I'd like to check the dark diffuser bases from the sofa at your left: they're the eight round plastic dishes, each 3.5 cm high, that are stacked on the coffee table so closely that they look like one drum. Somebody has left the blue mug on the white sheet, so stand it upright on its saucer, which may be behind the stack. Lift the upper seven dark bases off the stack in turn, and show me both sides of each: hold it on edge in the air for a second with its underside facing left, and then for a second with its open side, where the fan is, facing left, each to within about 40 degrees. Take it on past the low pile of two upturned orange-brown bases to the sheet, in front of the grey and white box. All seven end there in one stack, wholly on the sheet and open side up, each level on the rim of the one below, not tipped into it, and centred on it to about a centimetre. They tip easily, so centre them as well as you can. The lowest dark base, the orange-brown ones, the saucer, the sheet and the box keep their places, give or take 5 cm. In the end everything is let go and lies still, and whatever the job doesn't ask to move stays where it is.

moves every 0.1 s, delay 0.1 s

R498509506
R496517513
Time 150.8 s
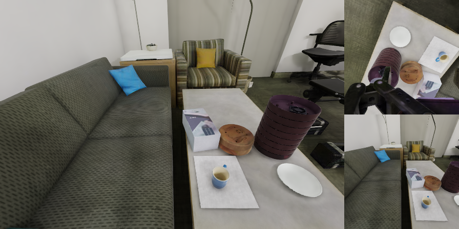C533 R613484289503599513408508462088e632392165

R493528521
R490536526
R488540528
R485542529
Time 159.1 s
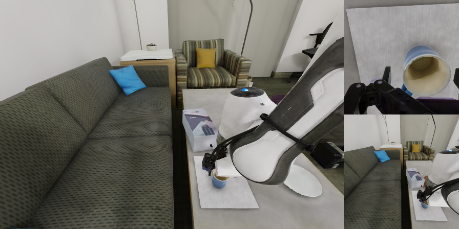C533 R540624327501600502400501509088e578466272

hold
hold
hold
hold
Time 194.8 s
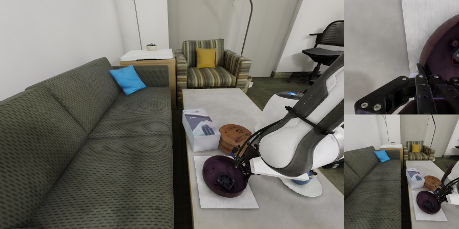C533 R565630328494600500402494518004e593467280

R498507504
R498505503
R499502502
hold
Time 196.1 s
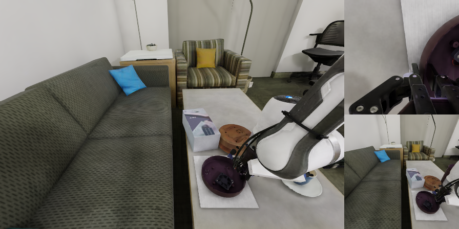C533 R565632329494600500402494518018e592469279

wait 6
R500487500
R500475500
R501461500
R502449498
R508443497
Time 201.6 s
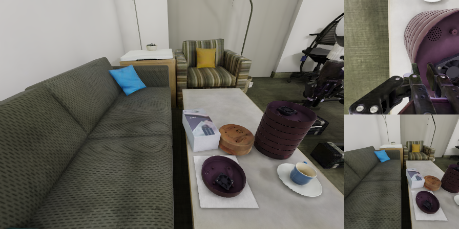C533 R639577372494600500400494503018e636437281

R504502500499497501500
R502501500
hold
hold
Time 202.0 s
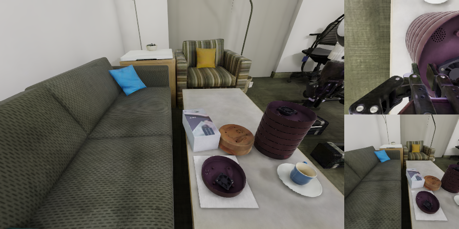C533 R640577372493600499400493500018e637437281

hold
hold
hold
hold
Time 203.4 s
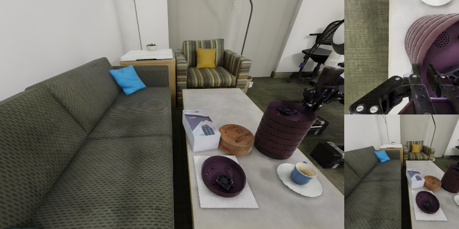C533 R640583371492600498400492500018e638442282

R503510504
R503507504
R503504505
R503502505
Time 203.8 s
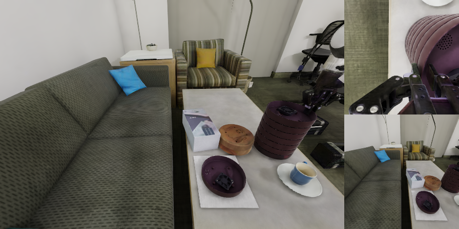C533 R640585371492600497400492500018e638444282

R503501505
R503501504
R502502503
R502502502
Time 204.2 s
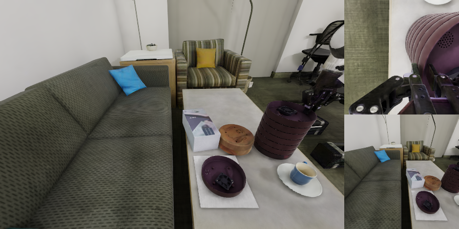C533 R640585372492600499400492500018e638444282

hold
hold
hold
hold
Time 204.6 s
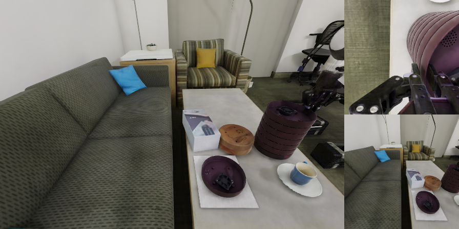C533 R641586373493600499400493500018e638445283

hold
hold
hold
hold
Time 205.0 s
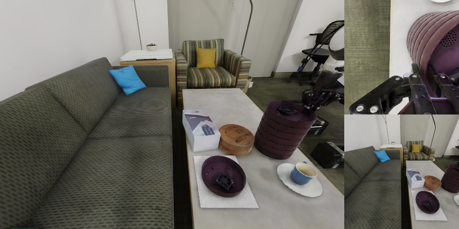C533 R640586373493600499400493500018e638445283

hold
R500499500500501500483
R500499500500500500483
R499499500500500500486
R500499500500501500495
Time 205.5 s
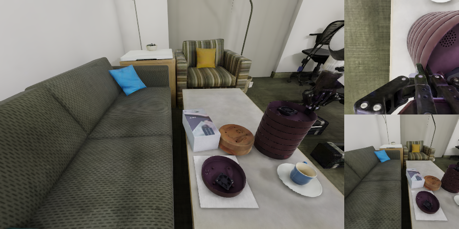C533 R640586373493600499400493500004e638444283

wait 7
R497486499500500502497
R495474498500500504497
R488462496499500509497
R480453492498500514497
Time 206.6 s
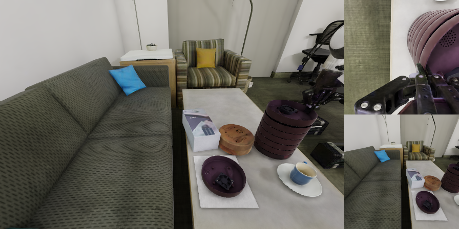C533 R640583374493600501400493501004e639442282

R472450485497499519497
R467451482497497523497
R463453479497496525497
R461456479497496526497
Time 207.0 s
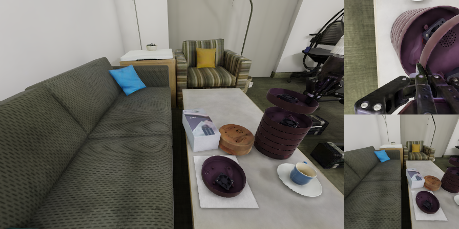C533 R633570373475597500403475502004e644436278

R459458479497496527497
R457459480498495527497
R456460481498495527497
R455460482499496527497
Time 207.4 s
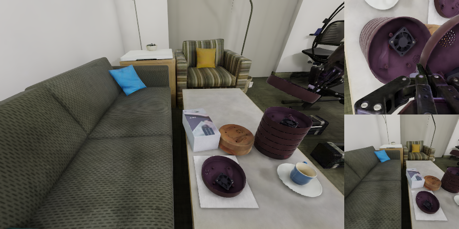C533 R623561369453588496412453503004e651432275

R454460483499496527497
R454460483500497527497
R454461484500497527497
R455462485500497527497
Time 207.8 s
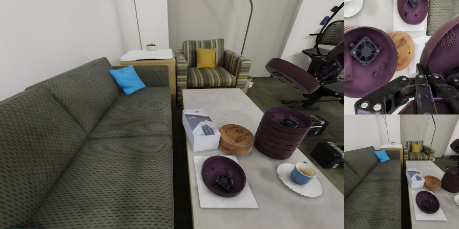C533 R610552365434575494425434503004e656431272

R454463486500497526497
R455465488501498526497
R466473492502498520497
R469474493502498519497
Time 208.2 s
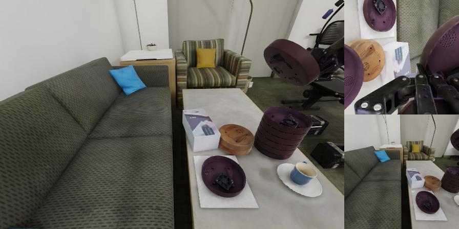C533 R599544361421561492439421504004e659432271

R472474494502499518497
R472473495502499518497
R478476496502499515497
R481478497503499513497
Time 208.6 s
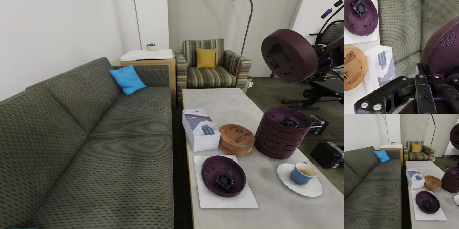C533 R592541359415551491448415505004e661433271

R483478497503499512497
R483478497503499512497
R485479498503499512497
R486480498503499511497
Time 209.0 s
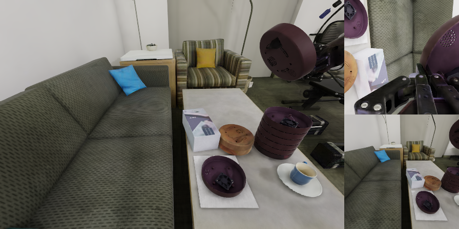C533 R588539358412547491453412505004e662434271

R487480499503499511497
R487480499503500511497
R489480499503500510497
R492481500503500509497
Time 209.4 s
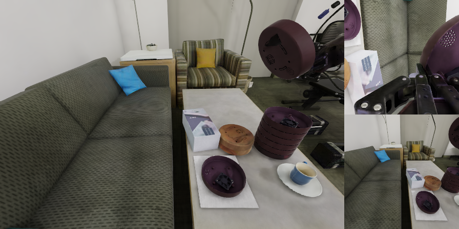C533 R585538357410543490456410506004e662435271

R494482500503499508497
R495483501503499507497
R496483501504499507497
R496484502504500507497
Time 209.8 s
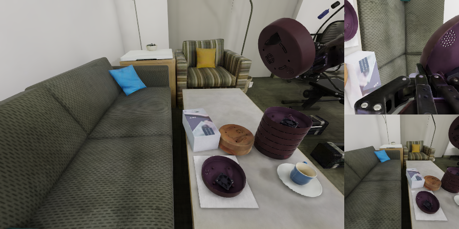C533 R585538357410542490457410506004e663435270

R496484502503500507497
R497487501503500506497
R499491500502500504497
R499496500
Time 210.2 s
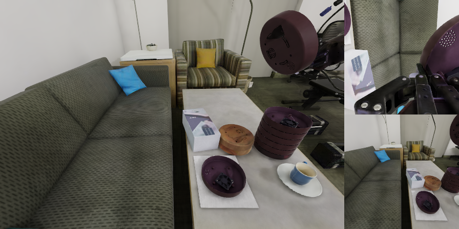C533 R584534357408538491462408503004e664435270

hold
hold
hold
hold
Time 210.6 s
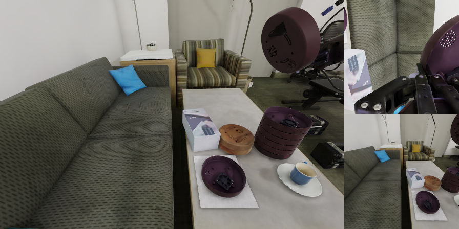C533 R584534357407536492463407503004e664435270

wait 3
R503511501500500495497
R506522502501501491497
R510536503502502484497
R512548503503502479497
R514553501504502474497
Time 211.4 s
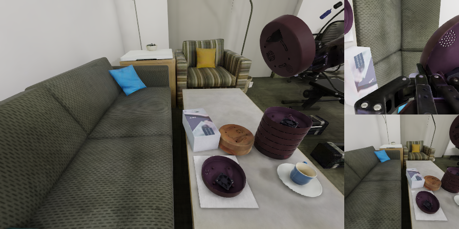C533 R585540359410543495457410504004e662435271

R515554500504501471497
R517551500505501469497
R519548500505501467497
R520543501504502466497
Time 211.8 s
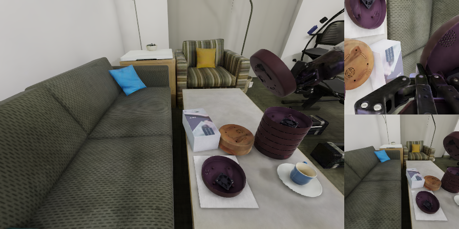C533 R588557360423563500437423501004e656435274

R520539501504503466497
R519532501504504466497
R518528501504504467497
R516522502504505467497
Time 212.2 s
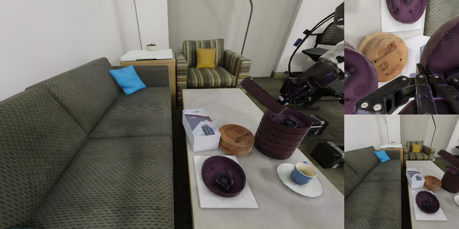C533 R592571360445583506417445502004e643433277

R515518503505505467497
R513512504506505467497
R510508504506505468497
R507503505507506469497
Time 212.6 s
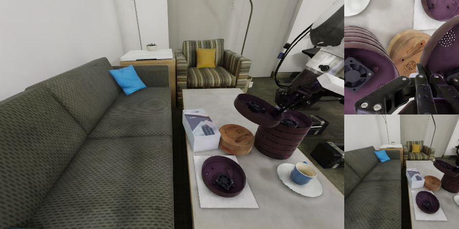C533 R595579360473596510404472505004e624431278

R505500506507506469497
R503496507508506470497
R501494508509505470497
R499493509510505470497
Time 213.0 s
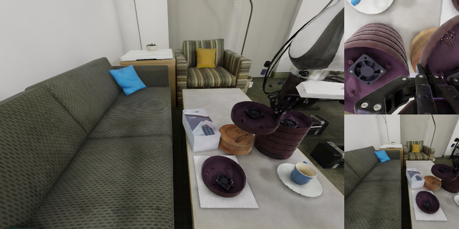C533 R596580360503599514401501510004e598432274

R498495509509505470497
R497495509508505470497
R496493512508505470497
R494489516509504469497
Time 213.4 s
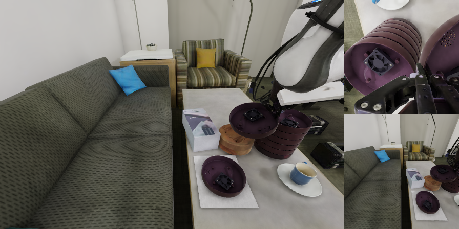C533 R595579359531593518405528517004e574439263

R492487518510504469497
R490484519510504469497
R489482519510504468497
R487478520510503468497
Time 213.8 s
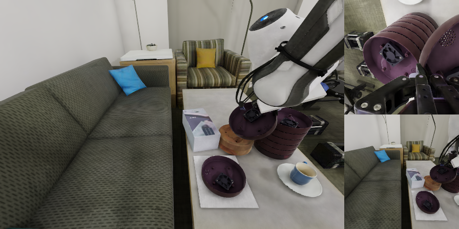C533 R592575359556580519418552524004e560450252

R486476521510503468497
R485473521510503469497
R484472521511503469497
R488479520509501477497
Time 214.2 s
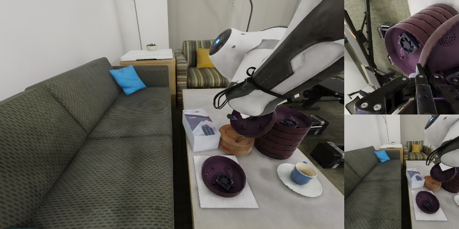C533 R589568360577561518437571532004e555462247

R492486519508498485497e504526505
R496492516506497491497
R498492514505498494497
R498492512504498495497
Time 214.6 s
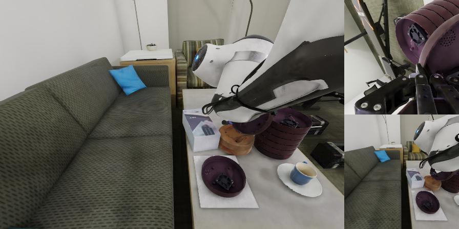C533 R588567361583552520444575534004e555469247

R497491512503498496497
R497494509503499497497
R498497506
R499500503
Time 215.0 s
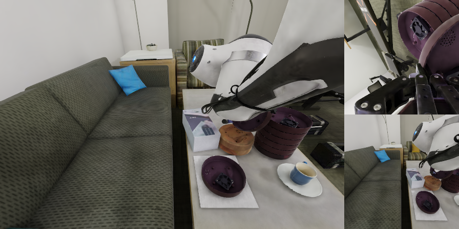C533 R587564364584549522446576536004e555469247

hold
hold
hold
hold
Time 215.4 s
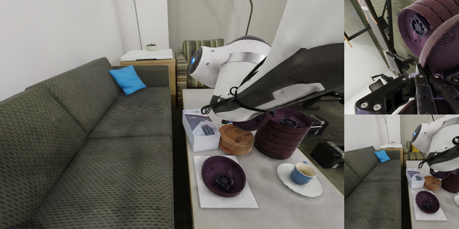C533 R587565365584548523446576536004e555470248

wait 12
R497506492498499506497
R494513485496499513497
R490523477493498521497
R487530469491498526497
R485533463490497529497
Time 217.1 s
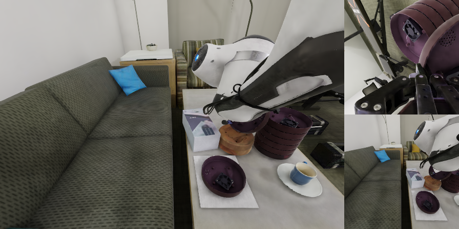C533 R585570362578559523437570534004e555465247

R484534459489497530497
R483535459489497530497
R483535460490498530497
R483534463491498529497
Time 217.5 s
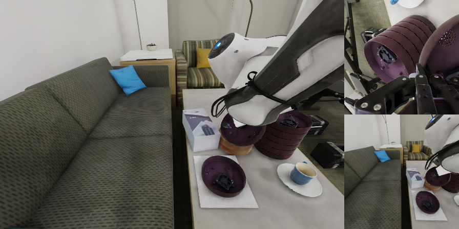C533 R580581352559579518420554526004e556455248

R483533465491498528497
R484532467492498527497e529468529
R484532469493498526497
R484532471494498525497
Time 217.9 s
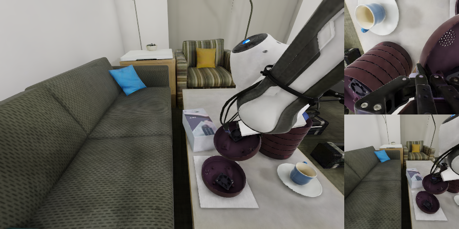C533 R574593343537592512408534521004e562449255

R485532473494499524497
R486532475495499522497
R487533477496499521497
R493523484498499515497
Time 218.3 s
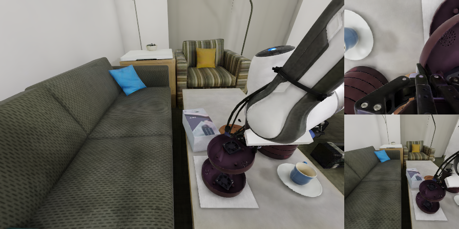C533 R568604335516599505403515518004e572447265

R496523486498500513497
R498524488499500511497
R498526488499500510497
R501524491500500507497
